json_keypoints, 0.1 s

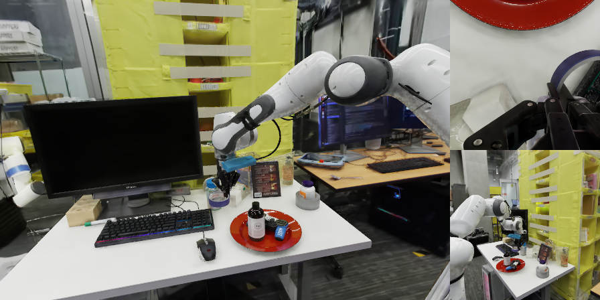R 719 140 100, 2 1 -100, 1 100 1, 8. Camera 17 614 521, 80 -54 -26, -58 -82 -6
{"arm": {"points": [717.3, 138.4, 219.9, 719.3, 126.0, 99.7, 719.7, 154.0, 100.1]}}

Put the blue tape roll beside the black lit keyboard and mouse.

{"arm": {"points": [693.0, 218.3, 256.0, 692.1, 208.3, 136.0, 693.5, 228.3, 136.0]}}
